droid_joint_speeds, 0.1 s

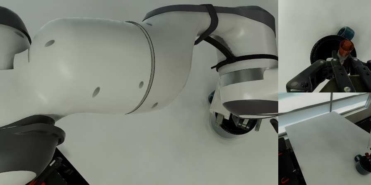R joints -22 43 -11 -86 16 122 23, 606 -318 128, -4 16 -99, 89 45 3, 17. Camera 289 -318 1002, 19 20 -96, 72 -70 0

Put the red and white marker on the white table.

[0.25, -0.55, -0.10, -0.82, -0.20, 0.55, 0.16, 1.00]
